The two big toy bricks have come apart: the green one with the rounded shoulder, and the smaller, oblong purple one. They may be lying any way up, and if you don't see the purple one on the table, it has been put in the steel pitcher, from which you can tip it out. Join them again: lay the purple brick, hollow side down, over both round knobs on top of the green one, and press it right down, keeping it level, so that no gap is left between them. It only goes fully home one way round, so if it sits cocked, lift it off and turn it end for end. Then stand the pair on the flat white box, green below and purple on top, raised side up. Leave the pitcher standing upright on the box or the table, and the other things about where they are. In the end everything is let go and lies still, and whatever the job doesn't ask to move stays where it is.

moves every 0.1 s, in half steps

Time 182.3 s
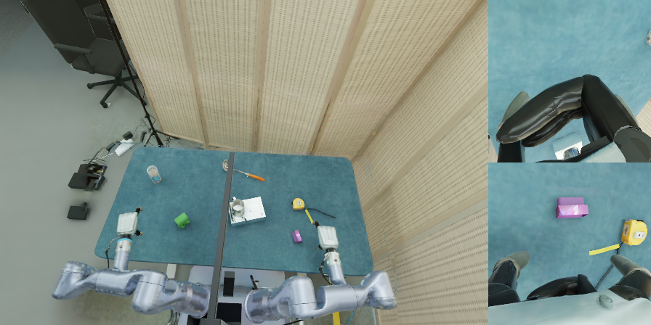C557 R588800343480594526483470594095e606716271 L380794359526589538489464593096e368714285

L508504501500504506491
L516508503501506512491
L538518506500514524500
L557524508500520534500
L575528509500526538500
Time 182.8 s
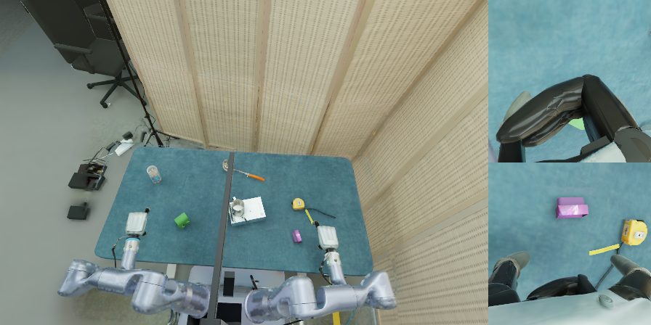C557 R588800343480594526483470594095e606716271 L387798360508593535509464593091e369720288

L577530509501526542500
L581528511501528544500
L583524509503528544500
L583520509505528544500
L581520507505528544500
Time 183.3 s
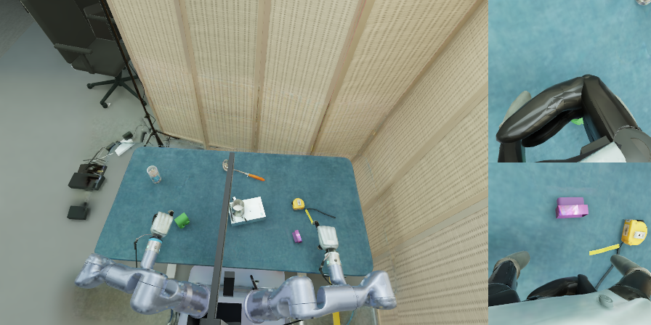C557 R588800343480594526483470594095e606716271 L405804362475588540545475585091e375731296

L581516507505530544500
L582516505505530544500
L584514503507530544500
L582514501507530544500
L556516502504520528500
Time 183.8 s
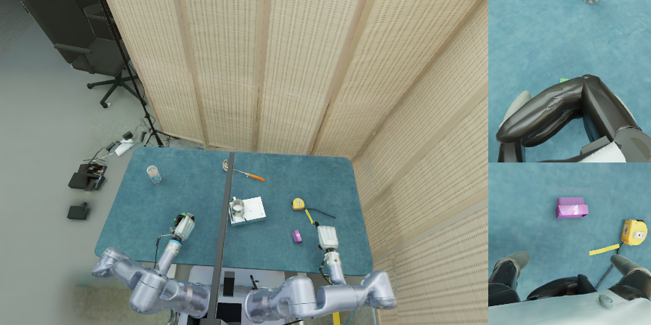C557 R588800343480594526483470594095e606716271 L424807364453570554572495569090e382739303

L532516502501512514500
L510508501501504508500
L506504500
hold
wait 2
L502508504500502502500
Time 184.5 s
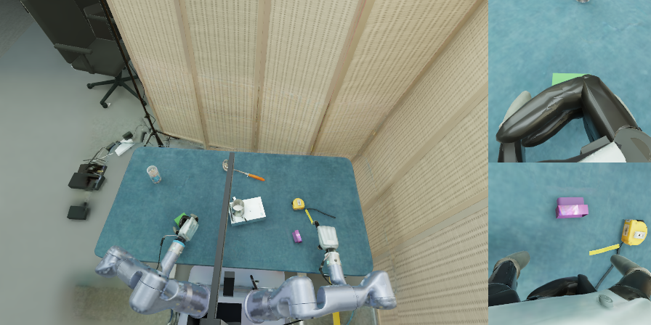C557 R588800343480594526483470594095e606716271 L427809364452567556575498567090e384741304

L498516506502502504500
L491538515502502504500
L487558521500504504500
L487554519
L491540513
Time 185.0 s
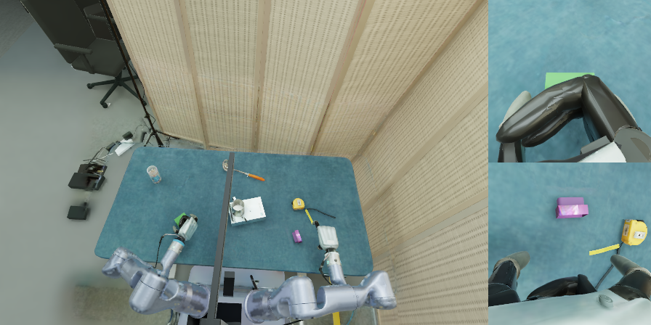C557 R588800343480594526483470594095e606716271 L424819368451565557576499565090e388746305

L496524506
L498512502
L502506500500500500460
L502504500500500500460
L500502498500500500460
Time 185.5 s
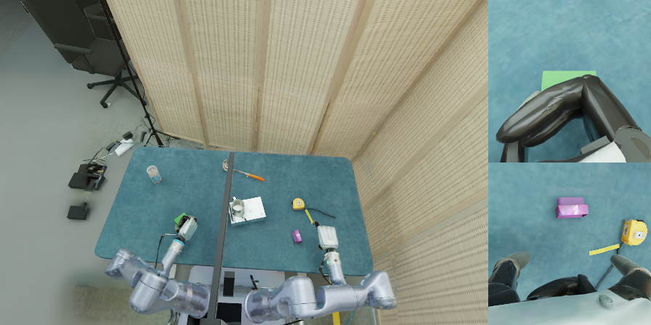C557 R588800343480594526483470594095e606716271 L423821369451565558576500565061e389748304

L500502498500500500460
L500502498500500500460
L500502498500500500460
L500492498
L500482498
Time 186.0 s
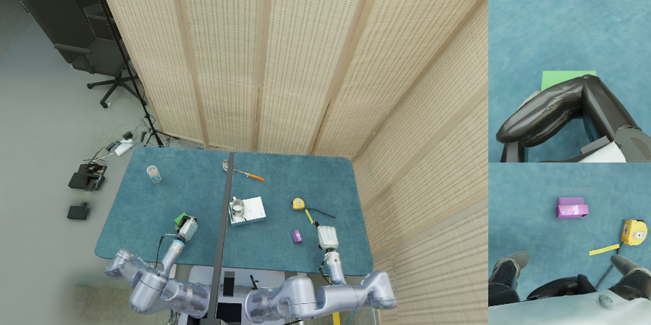C557 R588800343480594526483470594095e606716271 L424820369451565558576500565061e389747304

L500462502498502494490
L503444508497502488490
L511456515494506470490
L519476517491510454490
L515486515485512457490
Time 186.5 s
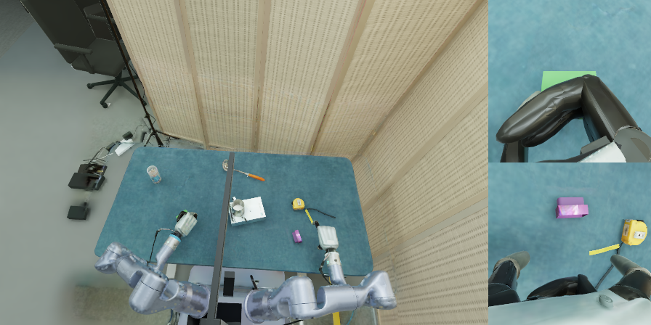C557 R588800343480594526483470594095e606716271 L428813370474581553576483562061e384738308

L513492509479512461490
L510492505474512466490
L508496503468512468490
L508496503464510470490
L510498501464508474490
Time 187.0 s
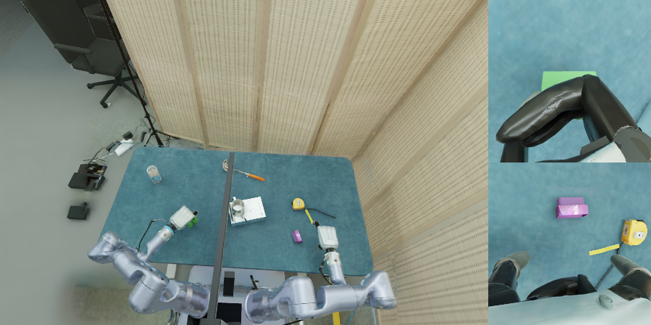C557 R588800343480594526483470594095e606716271 L432812370510596526573475563061e383726314

L514498499462508476490
L516500499461506478490
L520500503461504480490
L526502502459504481490
L532502506459502483490
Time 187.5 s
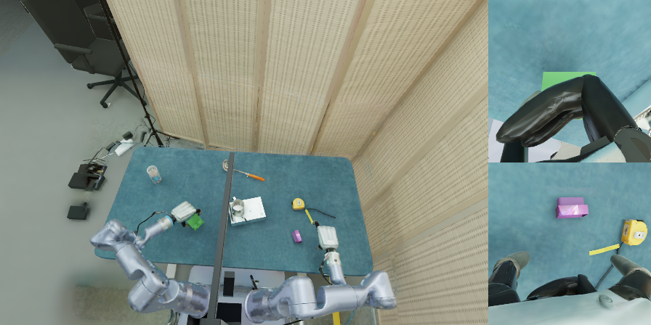C557 R588800343480594526483470594095e606716271 L439813368534593486570485570061e387718322

L535504508461500482490
L541506507461500482490
L544514503461500484490
L534530504473502490490
L522548503484502495490
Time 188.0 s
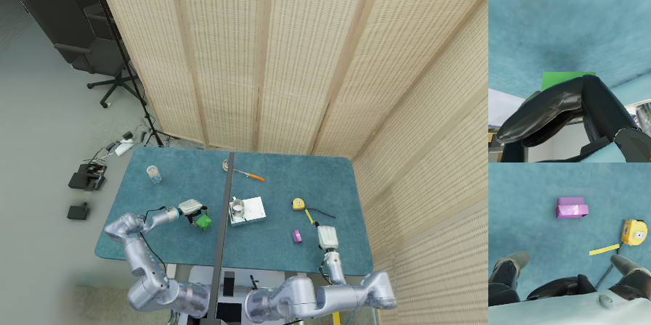C557 R588800343480594526483470594095e606716271 L448817370548577459567499574061e396721328

L512550497492502499490
L506542498
L500528500
L500516498
L502506500502500500533
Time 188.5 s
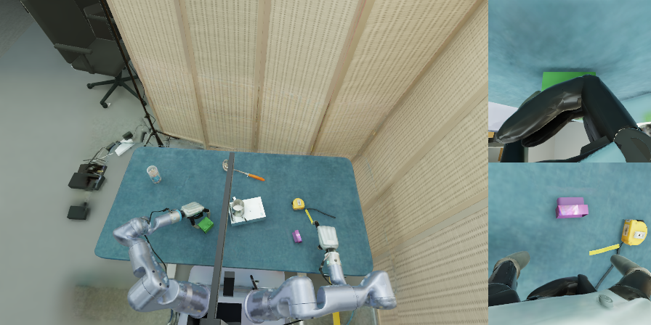C557 R588800343480594526483470594095e606716271 L449825370547577457567500574061e399730327

L500504498500500500533
L500500500500500498520
L500500500500500500506
hold
hold
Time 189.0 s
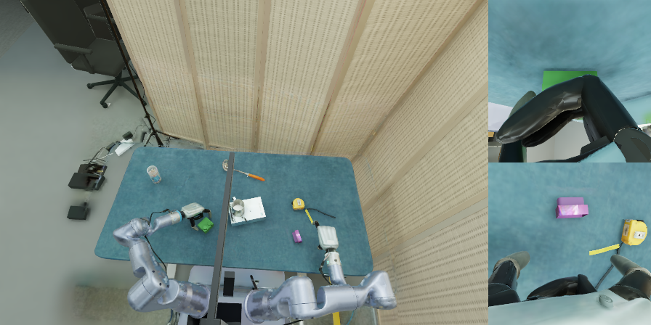C557 R588800343480594526483470594095e606716271 L449825369548576456567500574080e399730327

L498498504
hold
hold
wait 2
L498492502
L496484504
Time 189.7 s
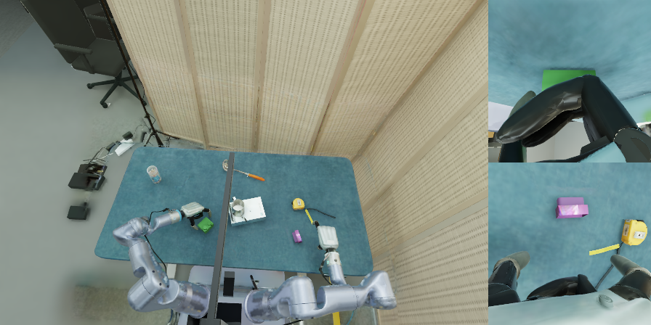C557 R588800343480594526483470594095e606716271 L449824370548577457567500574080e399728328

L491462509
L485444513
L493452512511498509500
L504470506519498519500
L518488495515496517500
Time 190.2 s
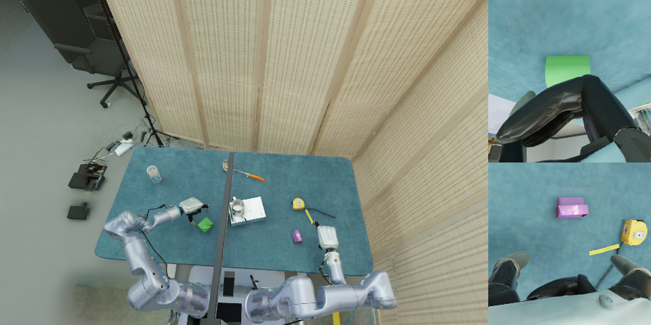C557 R588800343480594526483470594095e606716271 L447815372540585465567499574080e396716329

L518498493513496517500
L515504487511496519500
L511504487511496519500
L511498485511498517500
L511492485513498519500
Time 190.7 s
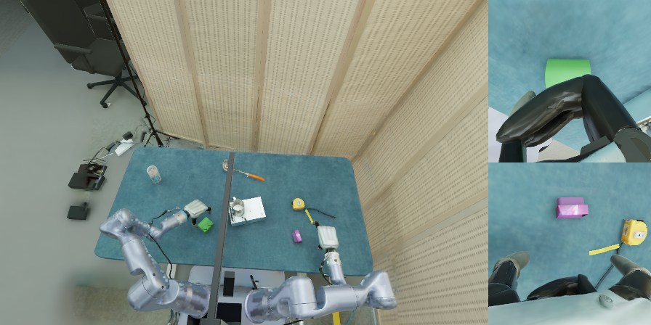C557 R588800343480594526483470594095e606716271 L449816370521595479567502574080e395712329

L513484485515500521500
L515476485517500519500
L513480485523500521500
L513488483527500520500
L515506483515500511500
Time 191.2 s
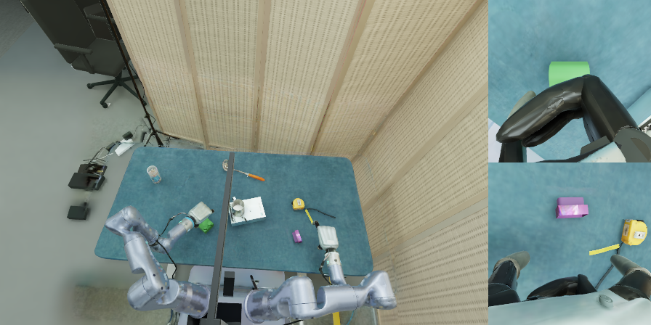C557 R588800343480594526483470594095e606716271 L451811368501600499568500573081e398712331

L511520489
L502514498
L500506498
L500504498
hold
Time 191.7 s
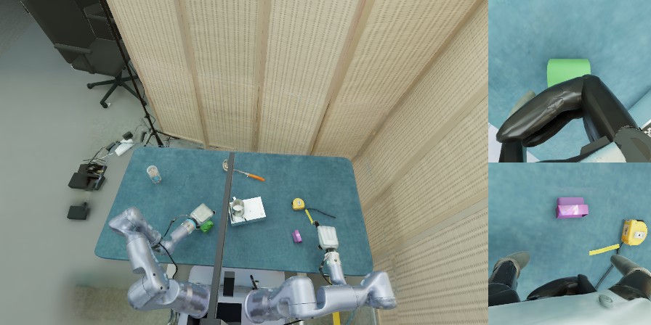C557 R588800343480594526483470594095e606716271 L452814367500600500568500574081e400716331

hold
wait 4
L500506500
L498514500
L498538500502500502500
L498556498
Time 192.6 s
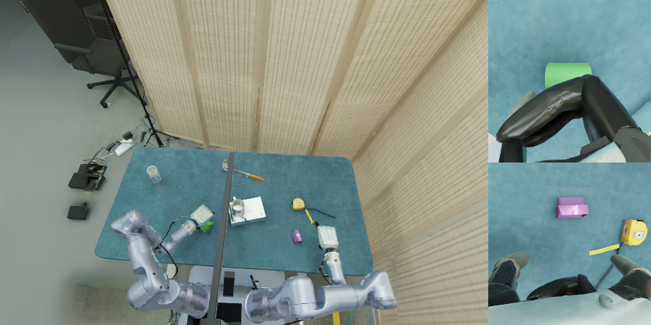C557 R588800343480594526483470594095e606716271 L452819367500600501568499574081e400720331

L500554496
L500542498
L502524498
L502512498
L500504500498500500460
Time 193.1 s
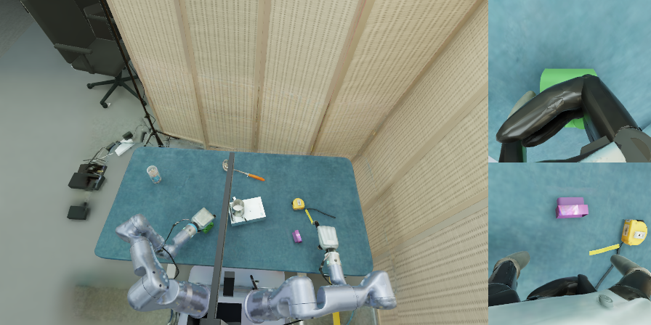C557 R588800343480594526483470594095e606716271 L452826367500600501568500574073e402727330

L500504498498498500460
L500502500500500500460
L500500500500500500460
L500500500500500500460
L500500498500500500460
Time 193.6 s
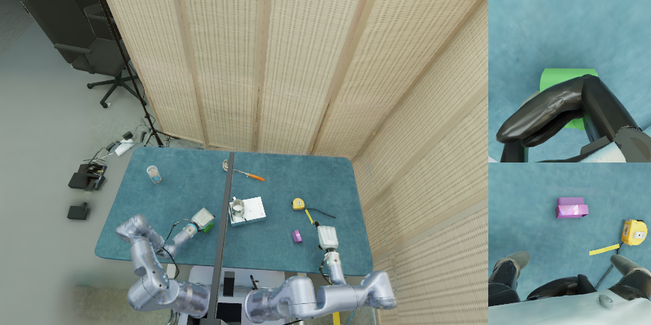C557 R588800343480594526483470594095e606716271 L452826367500600501567500574061e402727330

L500492500
L500484500
L506462500500504500490
L516444497502510500490
L545456481502532500490
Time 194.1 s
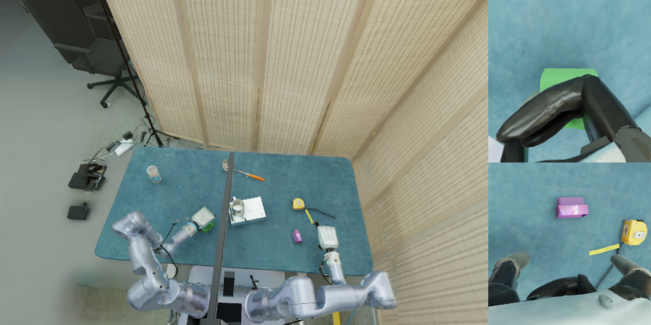C557 R588800343480594526483470594095e606716271 L455819365500600500572500569061e401721331

L570478463500552500490
L581496453500562502490
L579502457502564502490
L581506455502564500490
L581508453504564502490
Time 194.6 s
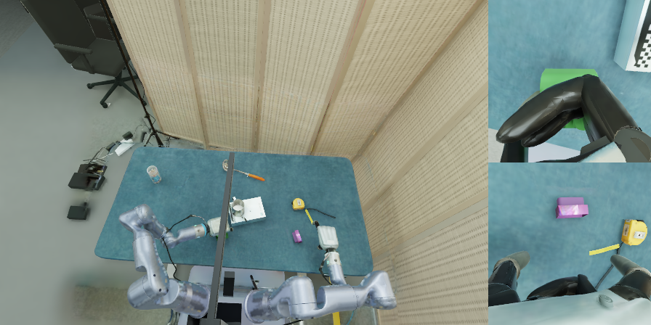C557 R588800343480594526483470594095e606716271 L475819352501600499597499523061e410716336

L583508455504564502490
L585504454502564502490
L585496454504566502490
L585490452504566500490
L581486457504562498490
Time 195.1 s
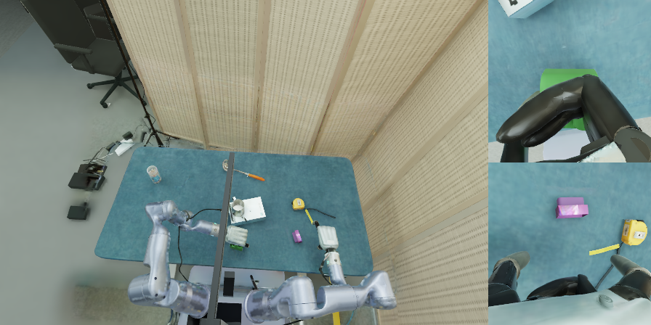C557 R588800343480594526483470594095e606716271 L496818340500600498595500468061e431716339

L576486459504558498490
L552512473504538498490
L529540484504522500490
L507548490502510502490
L504536494
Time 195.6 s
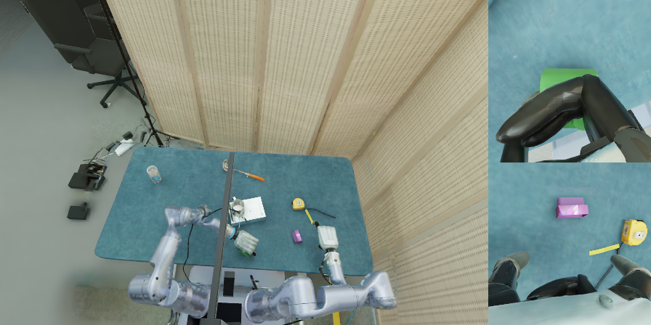C557 R588800343480594526483470594095e606716271 L506824335500600501584500446061e443723337

L500522498
L500514498
L500506498498500500533
L498504498498500500533
L500500498500500500520
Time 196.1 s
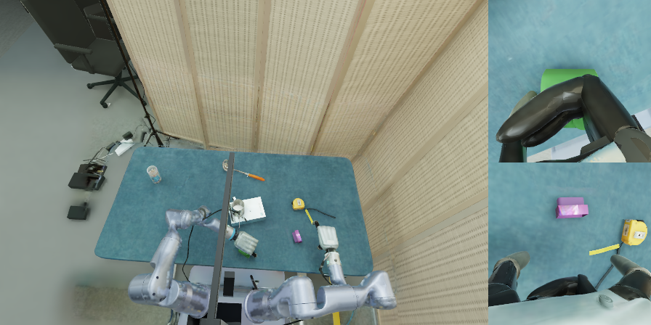C557 R588800343480594526483470594095e606716271 L506826335500600500584500446079e443727336

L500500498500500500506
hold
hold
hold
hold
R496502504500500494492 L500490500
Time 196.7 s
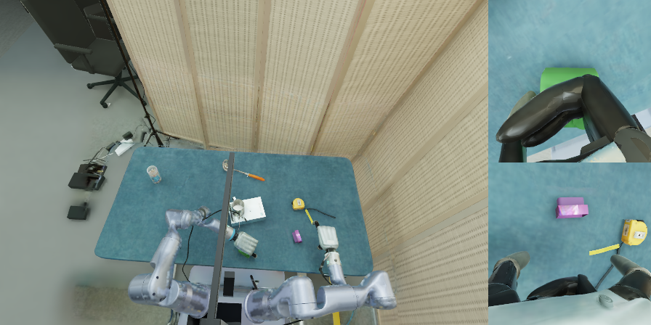C557 R588800343480594526483470594095e606716271 L506826335500600500584500446080e443727336

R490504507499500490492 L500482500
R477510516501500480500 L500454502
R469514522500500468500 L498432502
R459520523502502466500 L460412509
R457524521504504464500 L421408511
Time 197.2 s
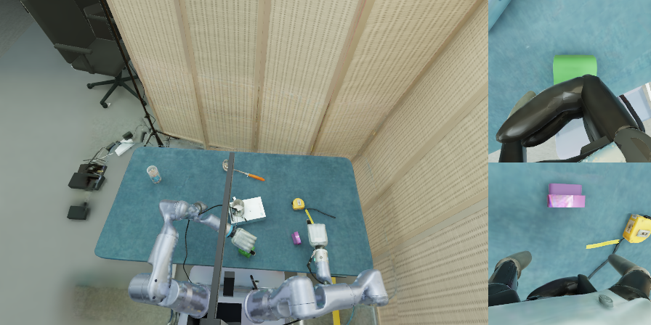C557 R583804347509596526475477594090e603726274 L501811335500600500584500446080e439711339

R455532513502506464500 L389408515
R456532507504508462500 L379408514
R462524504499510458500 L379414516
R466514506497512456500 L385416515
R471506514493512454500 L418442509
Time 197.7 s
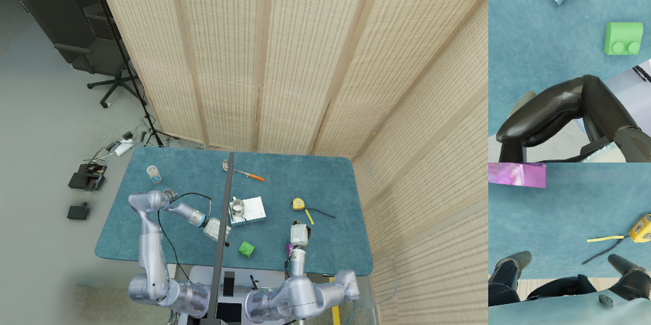C557 R575809349547585524474487596090e593747278 L475790338500600500584500446080e424691337

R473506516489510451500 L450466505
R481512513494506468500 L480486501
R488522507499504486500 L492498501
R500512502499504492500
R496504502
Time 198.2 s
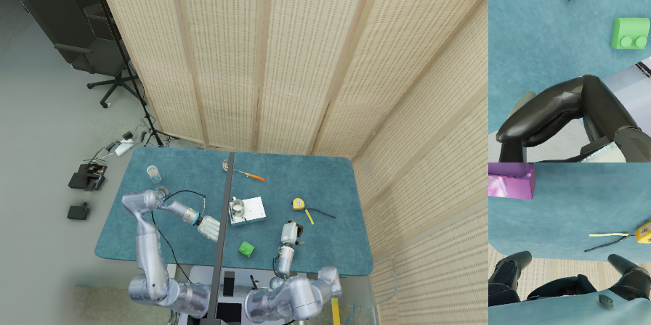C557 R571813351568571516478499597090e582757283 L469786339500600500584500446080e421688336

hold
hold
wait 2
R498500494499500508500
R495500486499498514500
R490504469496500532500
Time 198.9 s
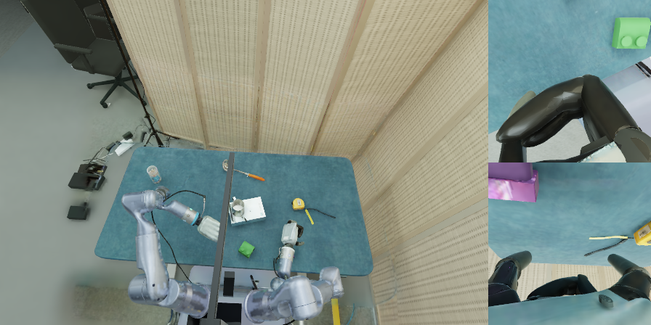C557 R570813349561577516478497597090e584756281 L468786338500600500584500446081e421688336

R483508451491502549500
R480506441488512557500
R476506435484520561500
R472502442486518555500
R477500447489512547500
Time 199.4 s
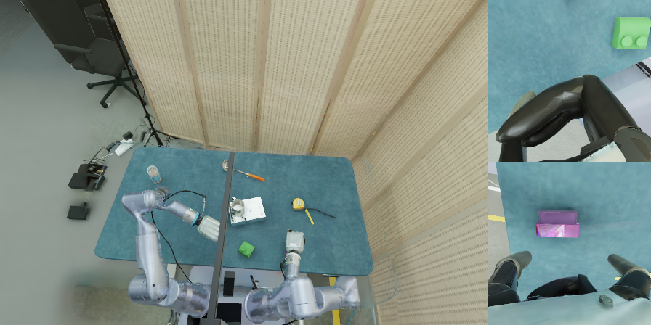C557 R563814335516599503491498600090e593748273 L468786338500600500584500446081e421688336

R488510469494506526500
R499522486496500506500
R500516496
R498506498
hold
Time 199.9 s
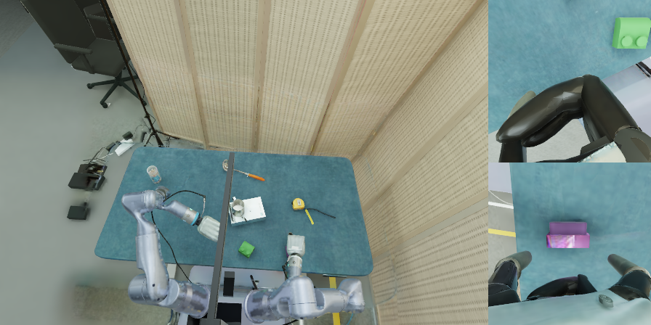C557 R562816333509600501492500600090e595746270 L468786338500600500584500446081e421688336

hold
R500506496
R500512494
R497532492
R497548492
R497546492
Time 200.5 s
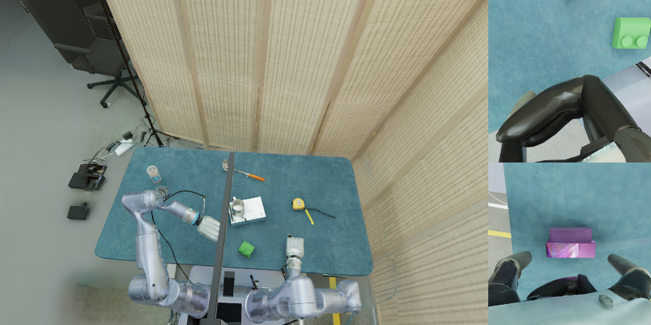C557 R562823331509600501492500600090e593749270 L468786338500600500584500446081e421688336

R500536496
R498520498
R498508498
R498504500500500500460
R500504498500500500460
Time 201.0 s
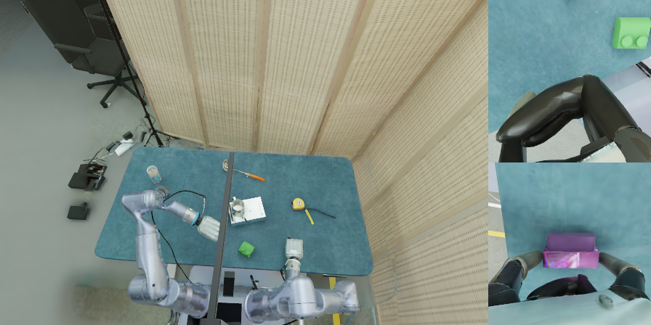C557 R562827331509600501492500600062e591750269 L468786338500600500584500446081e421688336

R498502498500500500460
R500502498500500500460
R500502498500500500460
R500500498500500500460
hold
R500494500
